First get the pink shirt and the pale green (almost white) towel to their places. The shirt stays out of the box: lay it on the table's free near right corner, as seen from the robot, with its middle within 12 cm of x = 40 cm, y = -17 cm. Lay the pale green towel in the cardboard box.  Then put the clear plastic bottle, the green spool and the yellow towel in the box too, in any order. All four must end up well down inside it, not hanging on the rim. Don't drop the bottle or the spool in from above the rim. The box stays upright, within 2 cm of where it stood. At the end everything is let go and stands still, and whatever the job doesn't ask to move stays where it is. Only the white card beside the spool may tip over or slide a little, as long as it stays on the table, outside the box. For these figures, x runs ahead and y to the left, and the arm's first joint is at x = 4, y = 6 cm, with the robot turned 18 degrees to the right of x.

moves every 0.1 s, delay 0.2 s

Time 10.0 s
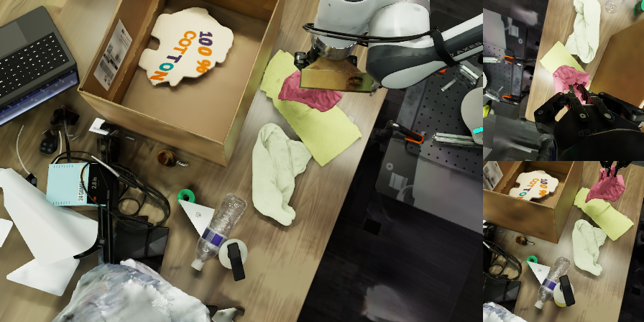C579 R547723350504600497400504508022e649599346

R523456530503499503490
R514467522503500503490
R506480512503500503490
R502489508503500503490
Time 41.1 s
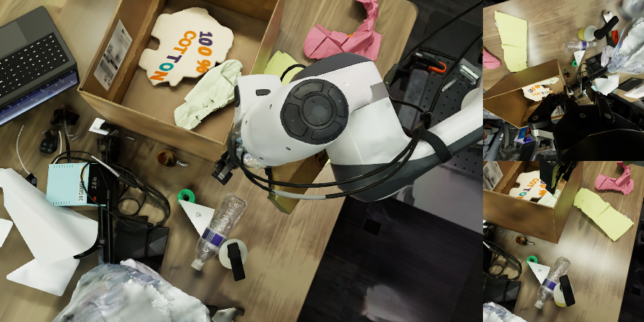C579 R495685293473596507444490418052e625610331

R491557480511466497500e479517486
R493560480511463497500e479519484
R494562480512461498500e479520483
R496563480513459498500e480520482
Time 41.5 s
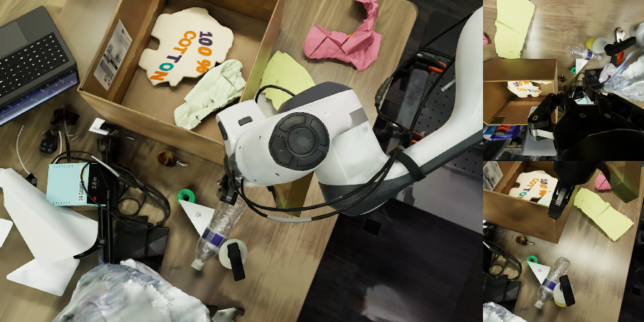C579 R494701288474596507472499404052e620613328

R499564480513458498500e481521482
R501564481513458497500e481522481
R503563482513458497500e482523481
R504561483513459498500e483523481
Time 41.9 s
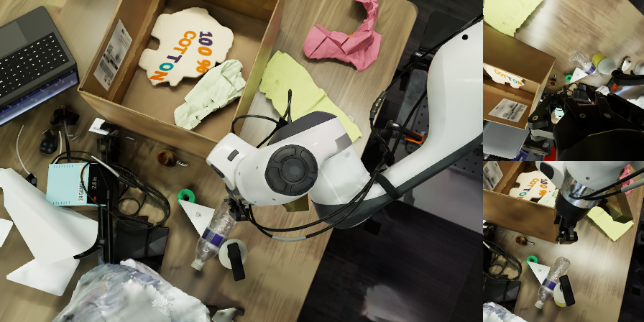C579 R494717283474596507508509401052e616617325

R505558484513461498500e485522481
R506555486512463499500e486522482
R506550487511465499500e488521483
R506545489510468499500e490519484
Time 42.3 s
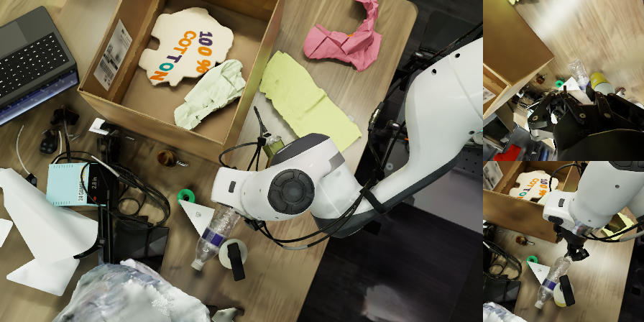C579 R497736278474596507548519414052e611623320

R505539491509472499500e491517485
R504532492508476500500e493515487
R502525494507481500500e494513489
R500517495505487500500e496510492
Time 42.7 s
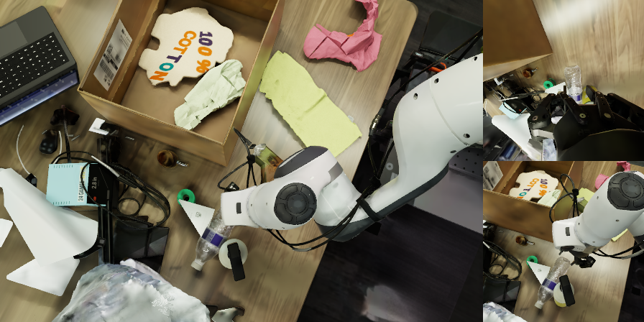C579 R501751275474596507575524439052e608628316

R498510496503492501500e497507494
R496505497502496501500
R496503498502498501500
R496502498
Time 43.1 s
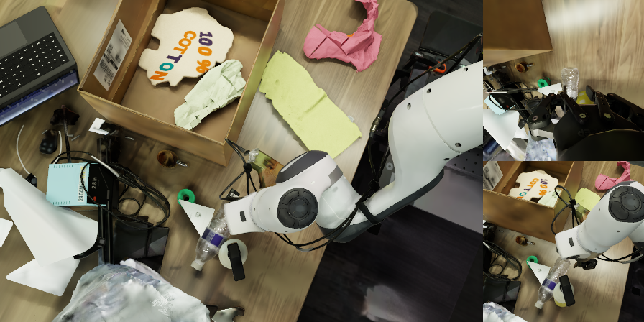C579 R503756274474596507583526450052e607630314

R496502497
R497502497
R497502497
R496502498
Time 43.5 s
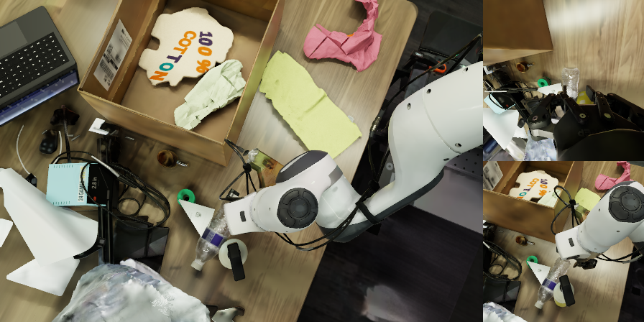C579 R502756274474596507583526451052e607630314

R496502499
R496501499
R497501500
hold
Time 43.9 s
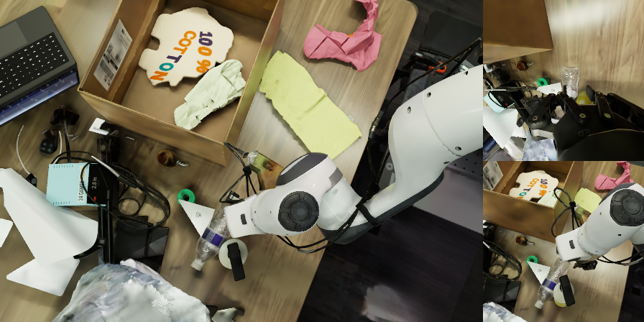C579 R502757274473596508584527452052e607631313

hold
hold
hold
hold
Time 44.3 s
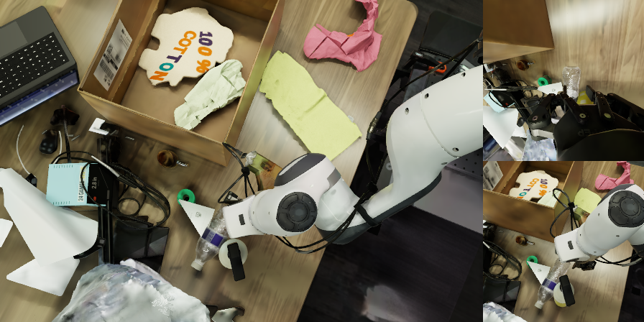C579 R501757273473596508583528452052e607631313

R498514502499500500535
R494528503498500501535
R491535504498500501533
R487542504497500502523
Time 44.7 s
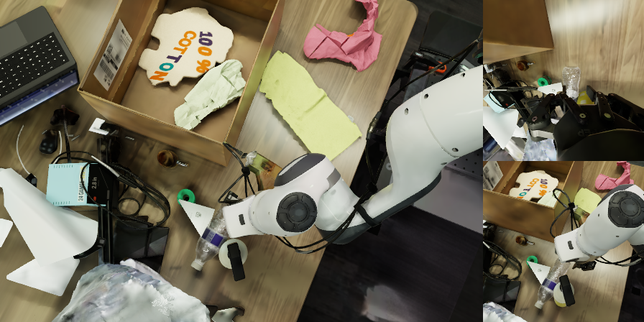C579 R501757274473596508583528452054e607632313

R485542503497500502513
R485536502497500502500
R485530501497500502500
R486524500497499502500
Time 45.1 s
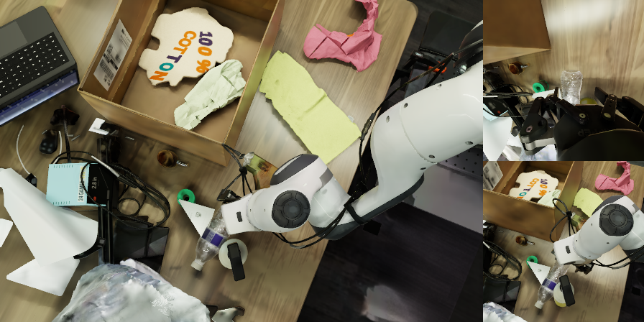C579 R500769275473596508583527451087e602639312

R487519499498499502500
R490512498
R491510498
R492508499
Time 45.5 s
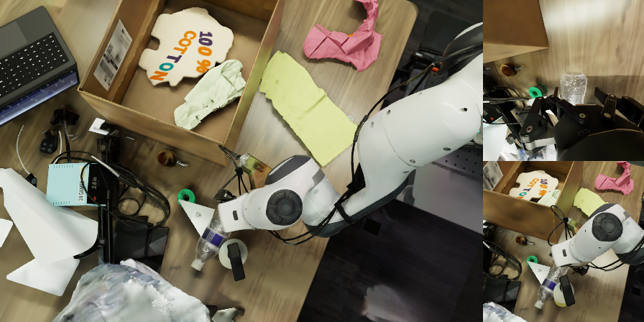C579 R497777276472596507583528451087e599645311

R492509500
R493510500
R493510501
R493510500
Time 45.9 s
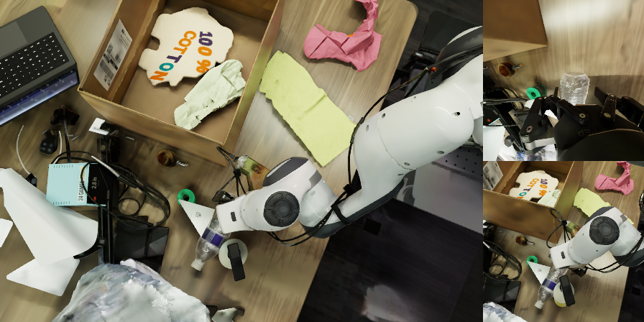C579 R497779276472596507583528451087e598647311

R493507500
R494505500
R494502500
R495501500
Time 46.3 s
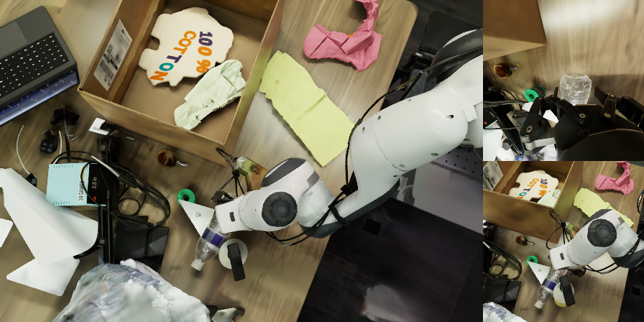C579 R496782276472596507583528451087e597650310

R496500500
R496500501
R497500501
hold
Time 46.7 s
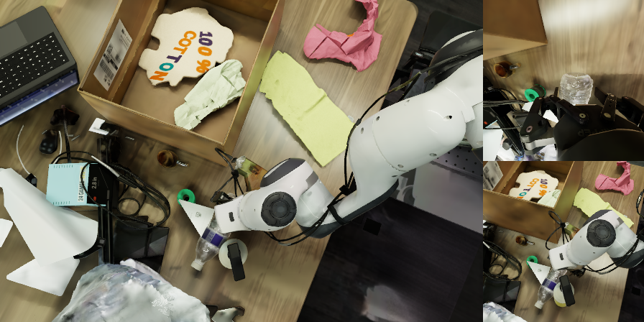C579 R495782276471596507583528451087e597650310

hold
R501501498
R502500497
R501500498
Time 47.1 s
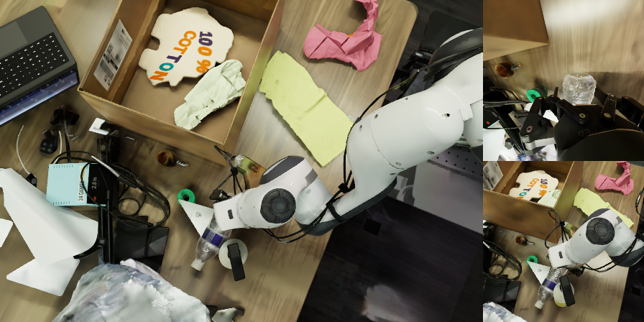C579 R494782276471595506582528451087e597651311

hold
hold
hold
hold
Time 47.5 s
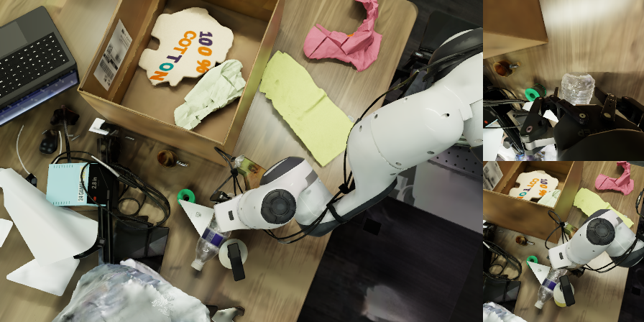C579 R494782276471596505583528452087e597651311

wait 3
R501500500500501500460
R501500500500501500460
R501500500500501500460
R501500500500501500460
R501500500500501500460
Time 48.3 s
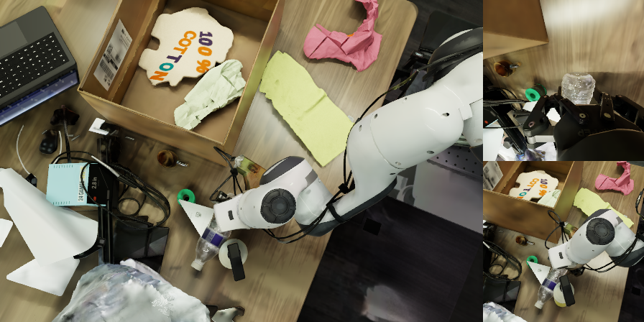C579 R494782276471596505583528452069e596651311

R501500500500501499460
R502501501500501499460
R502501500500501499460
R501500500
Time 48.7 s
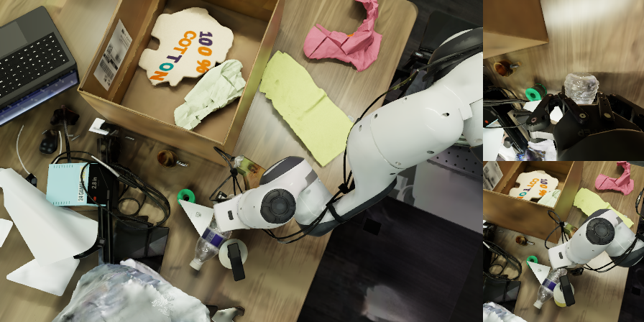C579 R494782276471595505583528452059e597651311

R501500500
R501500500
R501500500
R501478501499503499490
R500455502498504499490
R499433503497508499490
R501418505497510499490
R506413506497512498490
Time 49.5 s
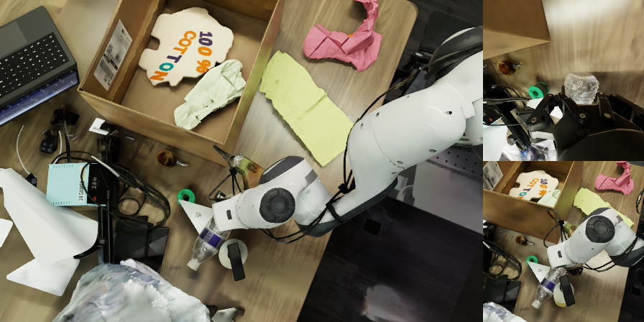C579 R492778275470595504582528450059e597648312

R512414507497513498490
R515418507496514497490
R517421507496514496490
R517423509495515495490
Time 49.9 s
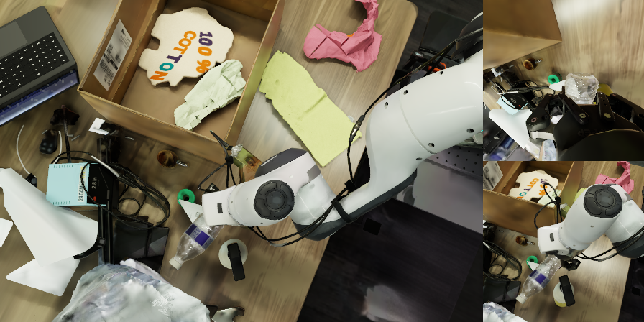C579 R489757275469595504576527441059e602638314

R516424511495516495490
R513426520495517494490
R510428529494518494490
R506436543494519495490
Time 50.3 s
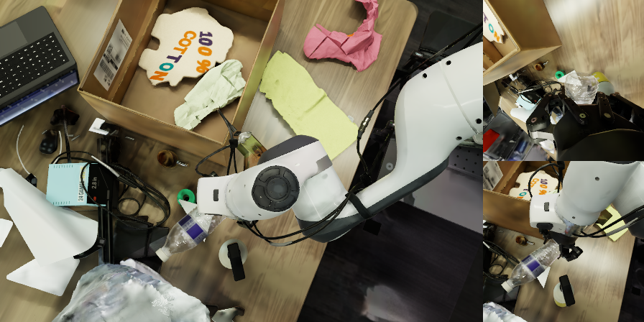C579 R490734276472596504568522430059e609627318

R502444554494520495490
R502460557496518495490
R502472555496516496490
R502481550497514496490
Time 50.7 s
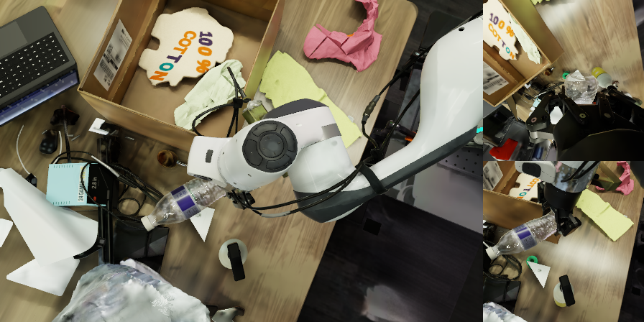C579 R490712288477597502553514416059e614619324

R503489533498510497490
R503492532498509497490
R503492535498509497490
R502491542497510497490
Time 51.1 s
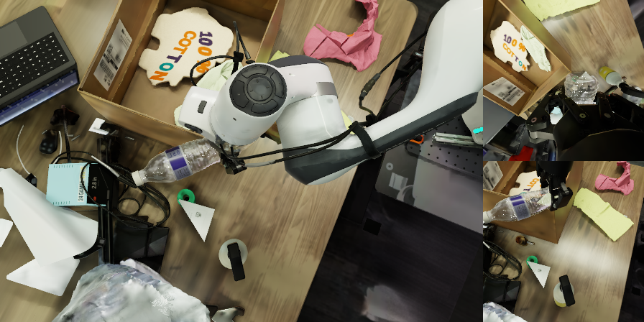C579 R488707303480598502542510410059e615616329

R502491535498508497490
R502490537498508497490
R502490538498508497490
R501490543498508497490
